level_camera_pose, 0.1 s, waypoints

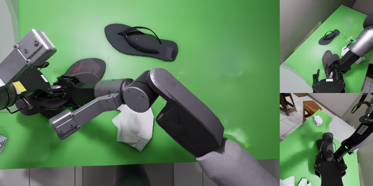R -154 582 11, -77 64 0, -32 -39 87, 59. L -168 538 53, 36 89 29, 62 0 -78, 69. Camera 689, 9 100 2, 100 -9 0
R462645253423564500468461587059 L458635263536589529562500422069

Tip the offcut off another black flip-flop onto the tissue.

R461645252422563498468463587019 L458635263536589529562500422070
